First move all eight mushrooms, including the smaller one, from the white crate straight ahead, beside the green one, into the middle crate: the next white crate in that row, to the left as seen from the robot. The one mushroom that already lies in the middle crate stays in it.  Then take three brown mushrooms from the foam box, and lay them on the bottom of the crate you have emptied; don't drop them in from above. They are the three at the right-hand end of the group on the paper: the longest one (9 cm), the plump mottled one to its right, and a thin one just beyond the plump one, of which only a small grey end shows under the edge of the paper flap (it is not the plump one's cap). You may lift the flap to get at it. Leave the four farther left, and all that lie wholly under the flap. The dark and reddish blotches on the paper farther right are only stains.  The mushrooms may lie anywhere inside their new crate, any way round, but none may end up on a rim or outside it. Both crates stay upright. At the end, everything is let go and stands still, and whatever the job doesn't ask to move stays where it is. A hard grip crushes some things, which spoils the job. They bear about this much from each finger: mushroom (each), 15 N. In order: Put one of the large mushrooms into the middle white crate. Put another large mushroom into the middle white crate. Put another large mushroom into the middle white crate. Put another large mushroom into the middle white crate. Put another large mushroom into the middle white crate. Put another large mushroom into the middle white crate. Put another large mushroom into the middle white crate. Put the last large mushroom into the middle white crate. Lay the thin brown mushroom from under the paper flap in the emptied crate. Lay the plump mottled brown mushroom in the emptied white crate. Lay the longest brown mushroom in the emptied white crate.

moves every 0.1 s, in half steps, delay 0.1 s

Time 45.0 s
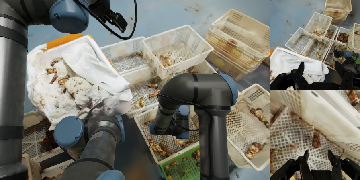C559 R565790366498597525549479585061 L480600385529588538580500439088

R500528504
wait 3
R500510504
R500522507500502500500
R499532510
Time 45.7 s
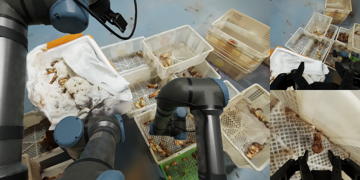C559 R565796367499597525549479585061 L480600385529588538580500439088

R498534508498504501500
R499528506
R498528504
R499530506
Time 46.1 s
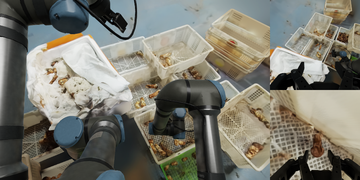C559 R565800368499597524551480584061 L480600385529588538580500439088

R497534507
R500534507
R498530504
R499518503
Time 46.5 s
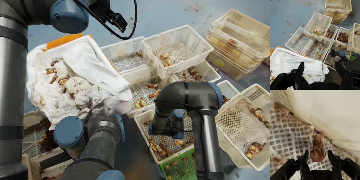C559 R565806370499597524551480584061 L480600385529588538580500439088

R499508498
R500502500500500500478
R500502500500502500478
R500502500500500500480
